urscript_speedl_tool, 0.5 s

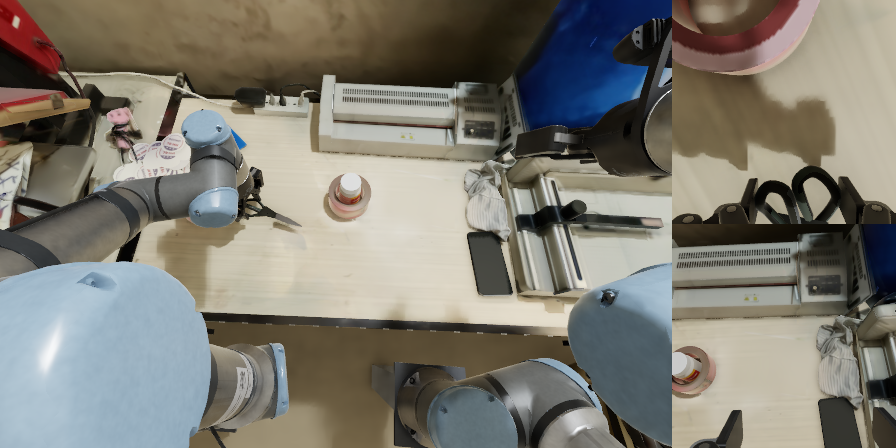R 301 349 250, 2 88 48, 100 2 -7, 88. L -222 723 346, 0 100 0, 45 0 89, 58. Camera 766, 1 92 38, 100 -1 0

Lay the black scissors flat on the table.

speedl(in_tool([0.000, 0.000, 0.000, 0.00, 0.00, 0.00]), a=5) # right
rq_move(0) # right
speedl(in_tool([0.001, 0.001, 0.007, 0.00, 0.00, 0.00]), a=5) # left
rq_move(203) # left
